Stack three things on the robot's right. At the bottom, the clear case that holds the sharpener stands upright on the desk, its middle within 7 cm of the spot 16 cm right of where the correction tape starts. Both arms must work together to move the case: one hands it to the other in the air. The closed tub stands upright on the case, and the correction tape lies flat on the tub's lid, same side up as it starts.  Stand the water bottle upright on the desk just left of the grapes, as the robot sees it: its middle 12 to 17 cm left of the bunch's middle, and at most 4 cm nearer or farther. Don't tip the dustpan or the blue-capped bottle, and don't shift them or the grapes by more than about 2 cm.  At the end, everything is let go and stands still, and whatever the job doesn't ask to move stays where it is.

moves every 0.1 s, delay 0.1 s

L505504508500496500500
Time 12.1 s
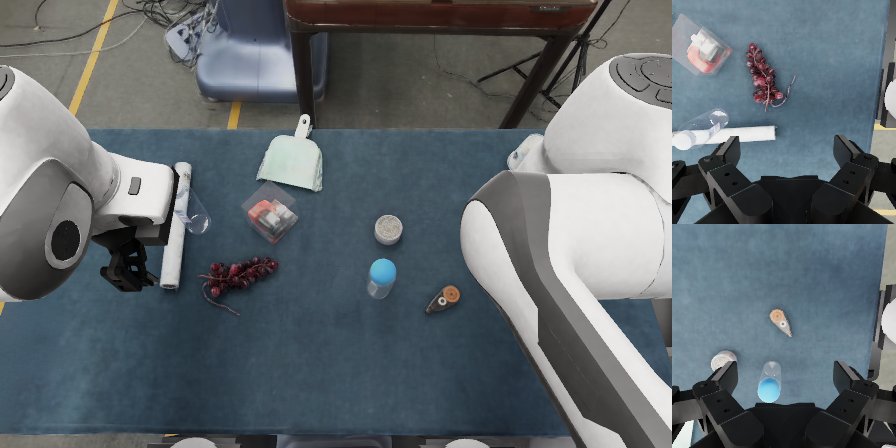C566 R555642301500600498500498400085e556558183 L431644303501600501500501400085e430557186

L509508515500493500500
L515514524500491500500
L517515527499489500500
L517514528500488500500
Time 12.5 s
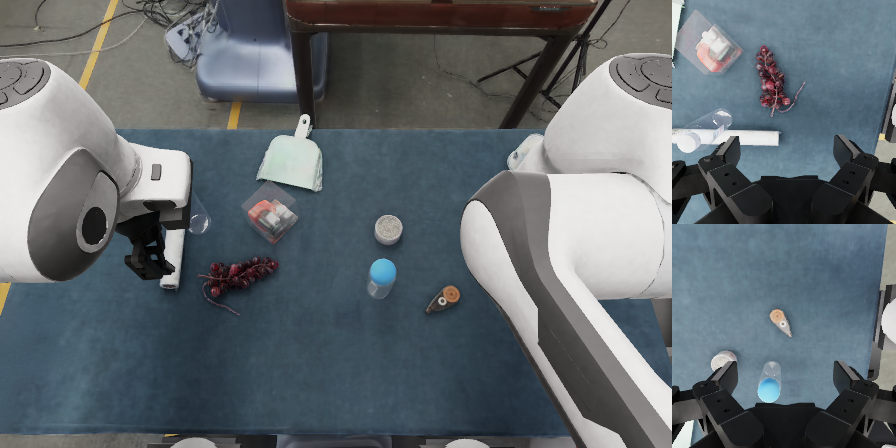C566 R555642301500600498500498400085e556558183 L436648311501600501513501401085e431554194

L516514528500488500500
L516514527500488500500
L517515527499488500500
L517515528500488501500
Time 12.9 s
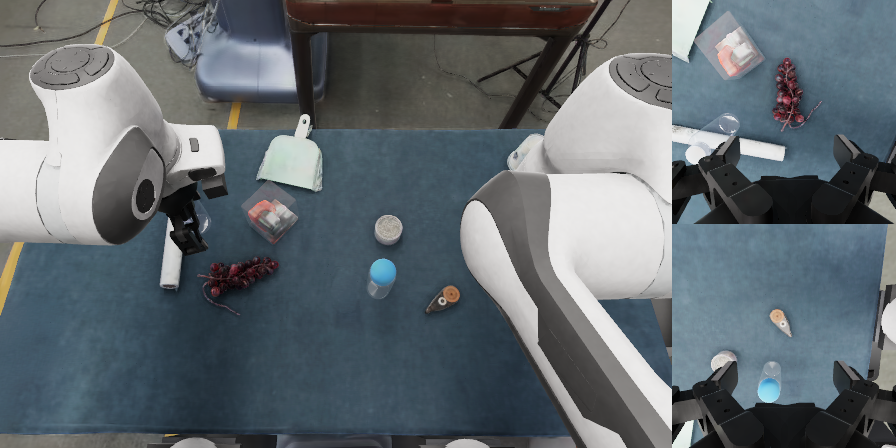C566 R555642301500600498500498400085e556558183 L443654321500600500530500405085e433551209

L516516527500488501500
L515517526501489501500
L515518526501489501500
L514519525501488501500
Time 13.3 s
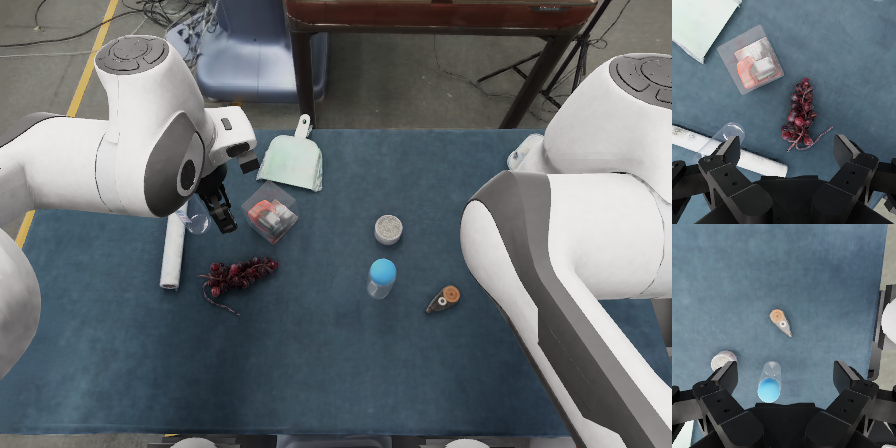C566 R555642301500600498500498400085e556558183 L450661332500600501546501411085e435550223

L514521524501488502500
L513522524502489502500
L513523524502490502500
L512525522503490502500
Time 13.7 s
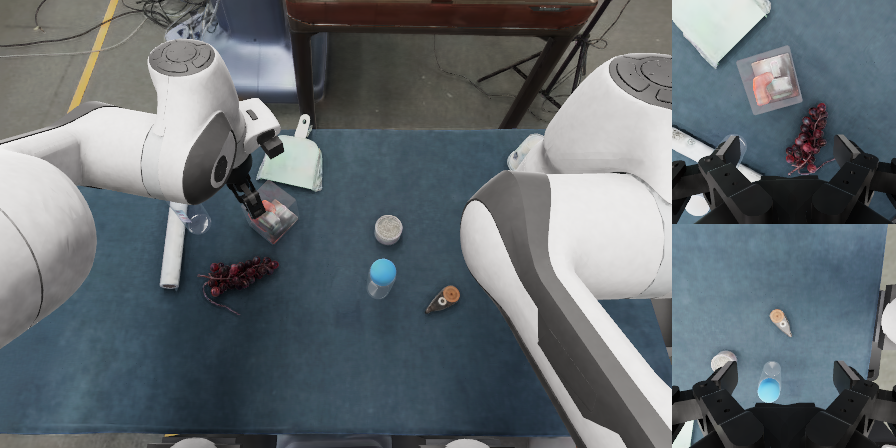C566 R555642301500600498500498400085e556558183 L456670341497600503560504420085e435552236

L510525520503490503500
L507516511502494502500
L506513510502495502500
L505511511502494502500
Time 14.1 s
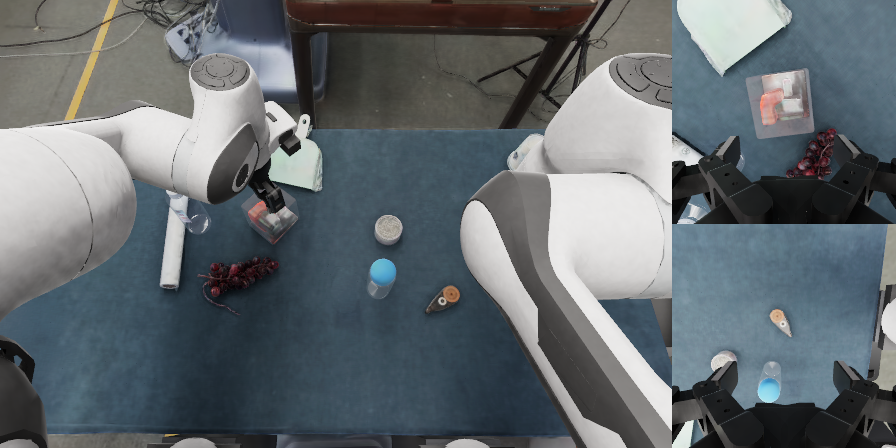C566 R555642301500600498500498400085e556558183 L459678346494600506569508428085e436554246

L506517511502495503500
L505514509501497501500
L502508507502497501500
L502506506502497501500
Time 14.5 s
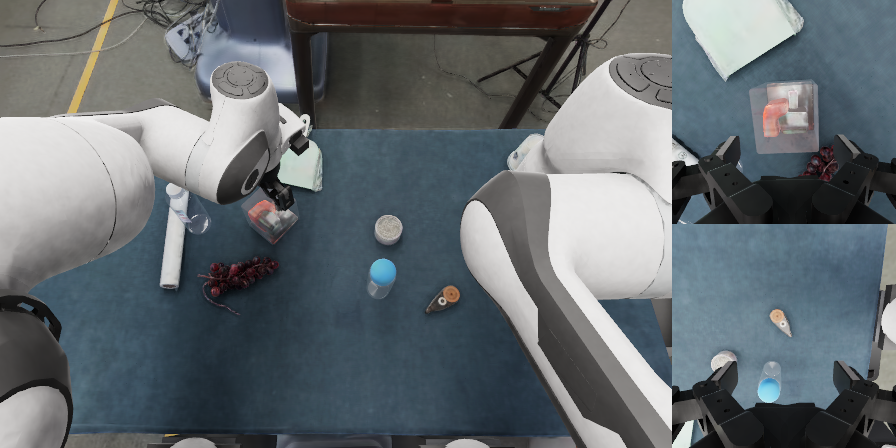C566 R555642301500600498500498400085e556558183 L461683349492599507572511432085e436556251

L503508505501497501500
L503508505
L501506506501498501500
L502505506501498501500
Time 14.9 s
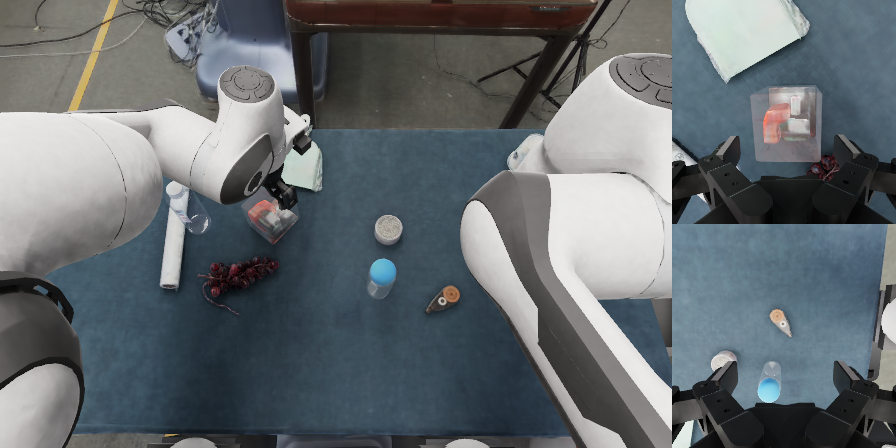C566 R555642301500600498500498400085e556558183 L462686351490599508575513435085e437557254

L503506504501498501500
L501504503
L499502502
hold
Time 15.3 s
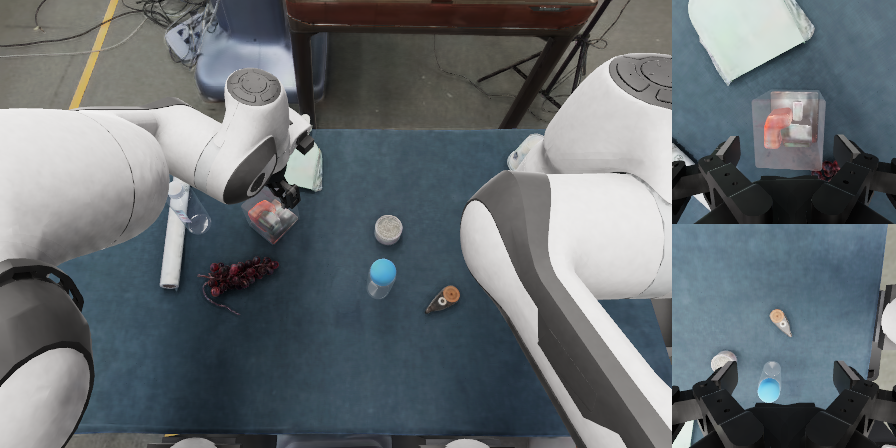C566 R555642301500600498500498400085e556558183 L462687352490599509576514436085e437558256

hold
L500508500
L500515499
L499520498
L499518498
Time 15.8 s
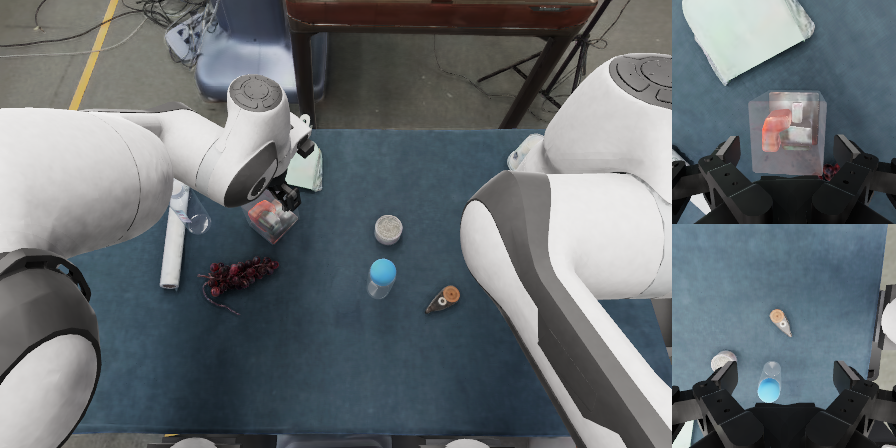C566 R555642301500600498500498400085e556558183 L462692352489599508576513436085e437559258

L499514499
L500514500
L497510503
L493505506
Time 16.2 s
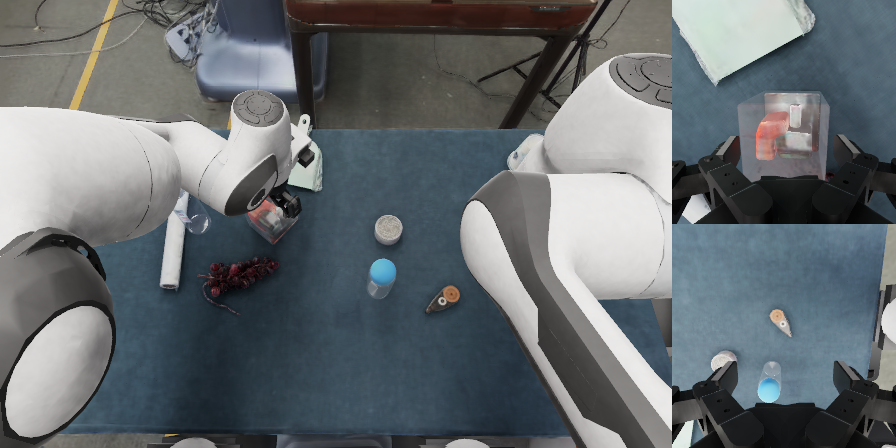C566 R555642301500600498500498400085e556558183 L462698351489599509576514436085e437561262

L494503505498500497500
L498506502495500494500
L502510498493500492500
L504509498494501494500
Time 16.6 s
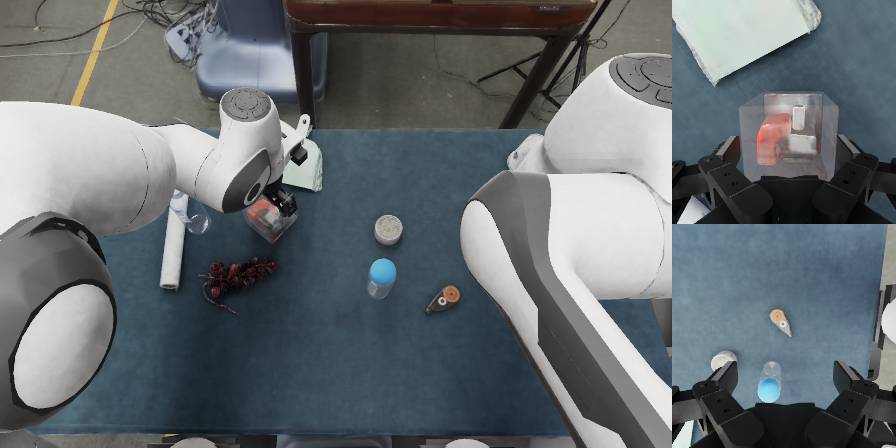C566 R555642301500600498500498400085e556558183 L460700353494600505577507436085e436563264

L505507497496501495500
L503506499498500497500
L501507499
L501508500
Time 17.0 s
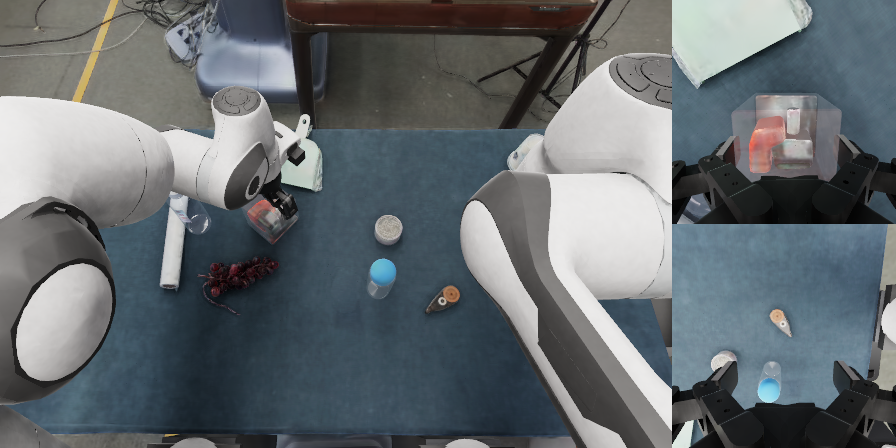C566 R555642301500600498500498400085e556558183 L461703352500600500577500436085e434565267

L501508500
L500505500
hold
hold
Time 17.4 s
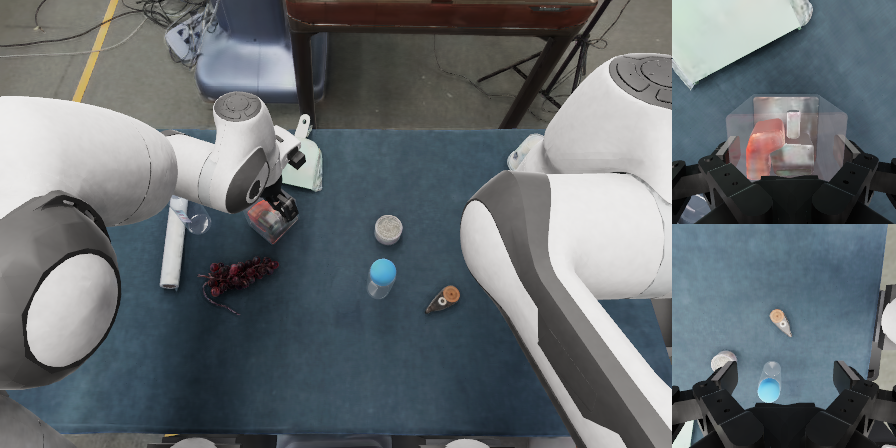C566 R555642301500600498500498400085e556558183 L461705352500600500576500435085e434566269

hold
hold
L500499500500500500460
L500500500500500500460
L500500500500500500460
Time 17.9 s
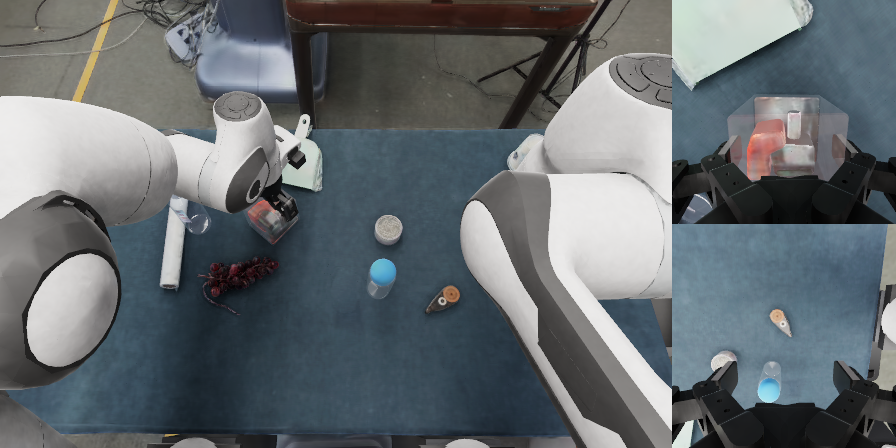C566 R555642301500600498500498400085e556558183 L462705352500600500576500435080e434566269

L500500500500500500460
L500500500500500500460
L500500500500500500460
L500486500
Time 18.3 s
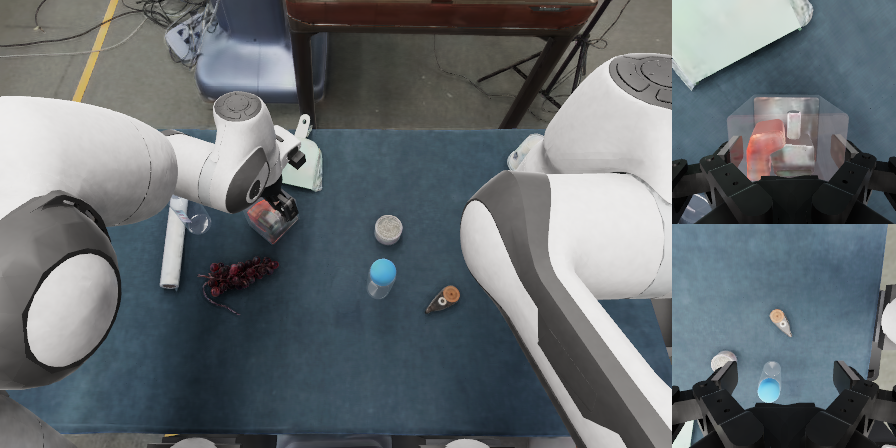C566 R555642301500600498500498400085e556558183 L462705352500600500576500435080e434565267

L500473500
L502467499500496500490
L504474498499492500490
L507485498499486499490
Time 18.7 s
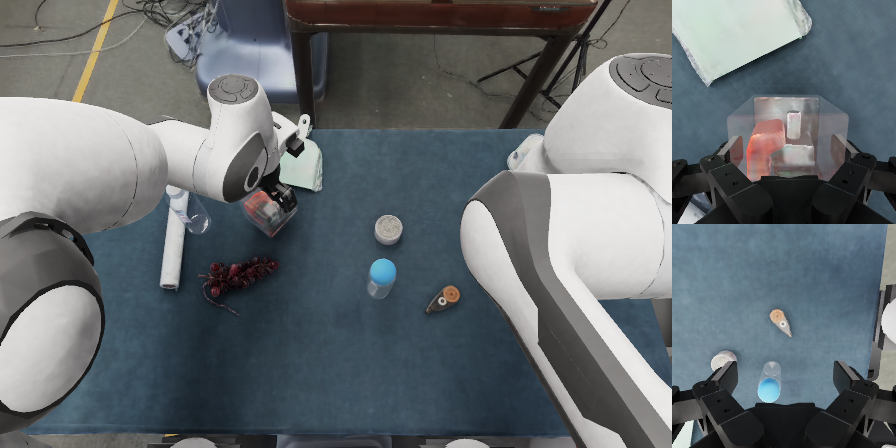C566 R555642301500600498500498400085e556558183 L462695352499600500580501440080e435561262

L510486499499482499490
L510486499500483500490
L509489498500485501490
R493504505502503504500 L508494499500485500490
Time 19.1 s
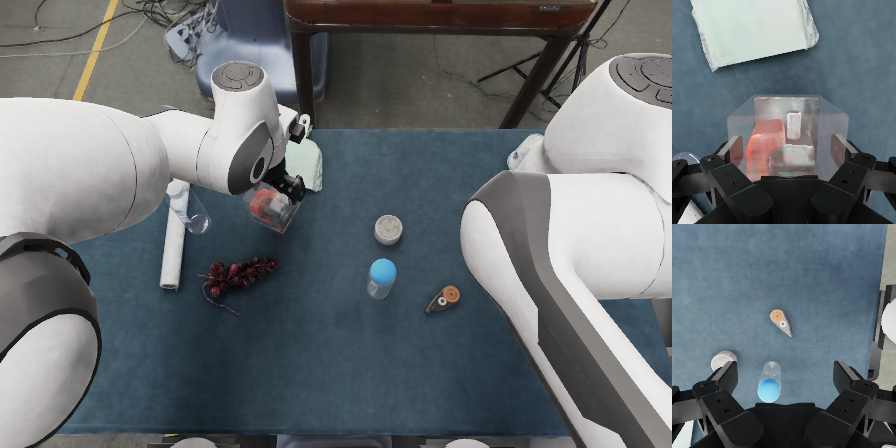C566 R555642301500600498500498400085e556558184 L466689352500600500592501462080e436560259

R485509511504506508500 L507495499499485500490
R478515516506508512500 L508495499500485500490
R475517518506509513500 L511494499500484500490
R474517519506510514500 L512496499500482499490
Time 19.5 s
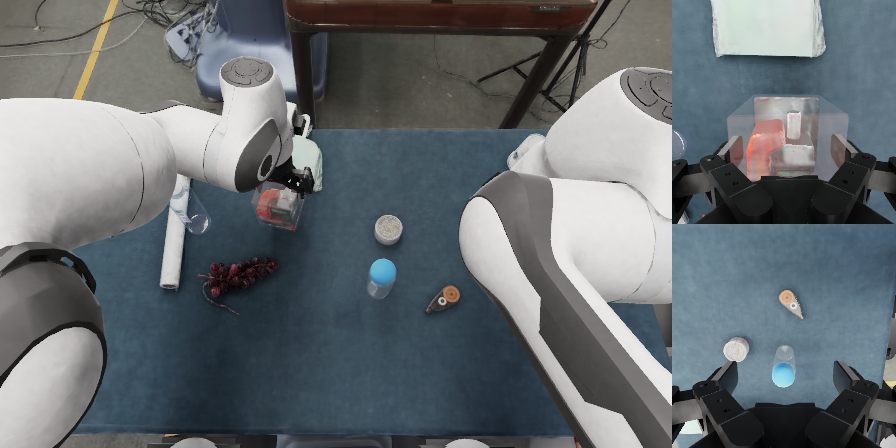C566 R548647306486599507488505401085e557557186 L469688351499600500599501484080e438559259

R474516518506510513500 L512497499499481499490
R474516519507510513500 L512497499500481500490
R473516519507510514500 L514498499500482500490
R474517519507510514500 L514499499500482500490
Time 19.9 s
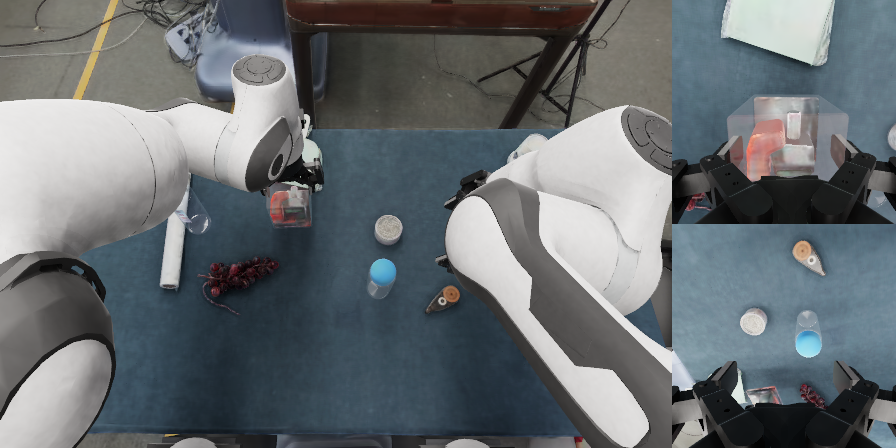C566 R539652313471594518474510404085e560555190 L474687351500600500600500509080e439559258

R475517519507510514500 L512499500500481500490
R474516519507510513500 L513499500499481500490
R474516518507509514500 L514500500499482500490
R474516519507509514500 L514500500500482500490
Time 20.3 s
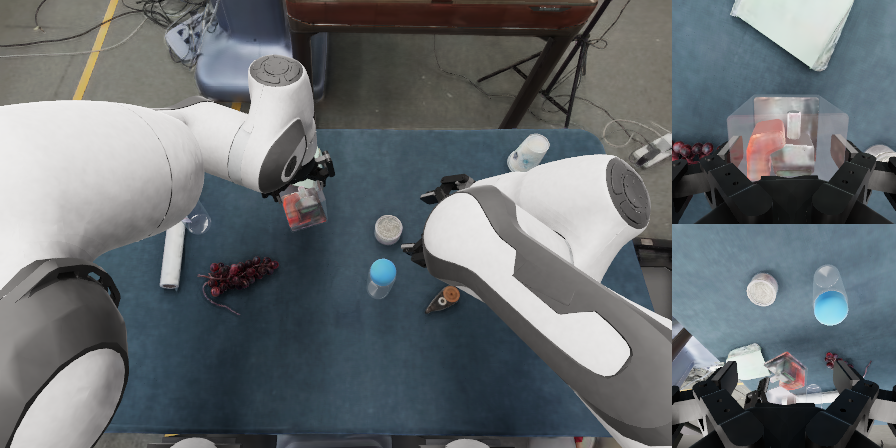C566 R528658321457585532458512410085e565553199 L479686350500600500593500537080e441560258

R475516520507510514500 L513500500500481500490
R475515521507510513500 L514500499500481500490
R475515521507510512500 L514500500500482500490
R484511515505507508500e482497529 L508501500499490500490
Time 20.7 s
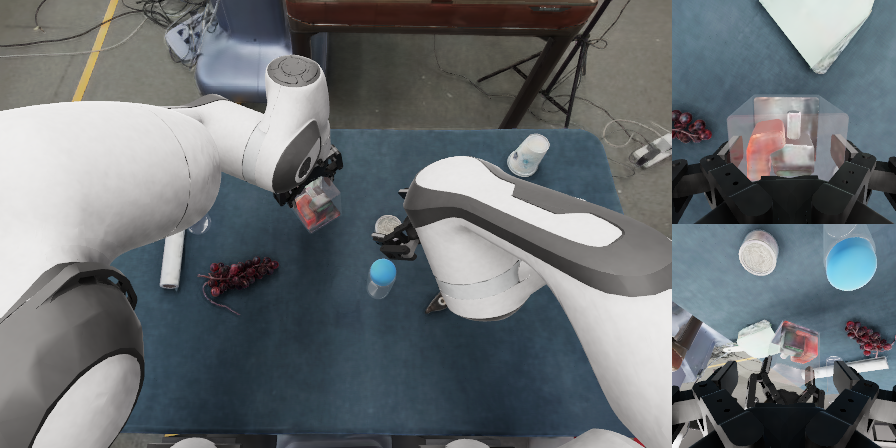C566 R518665328447571546443511418085e567551216 L486686350500600500577500564080e444560259

R484512514504506506500e476498526 L507500500499491500490
R484512514503504506500 L506500501500489500490
R487511513503503505500 L509500500500489500490
R493507508502502503500 L506500499500494500490
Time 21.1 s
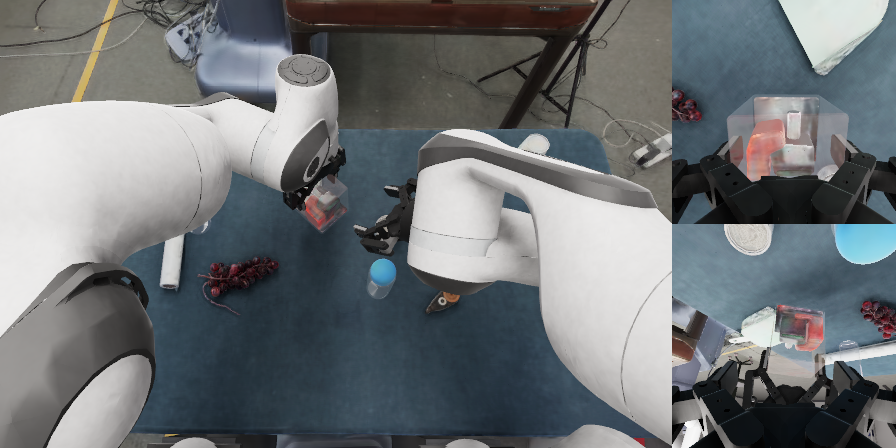C566 R512670334445565552437509423085e560550226 L489686349500600500567500574080e445561259

R494505506 L503500501500495500490
R494505505 L503500501500494500490
R493507506 L505500500500495499490
R494507505 L505500500500496499490
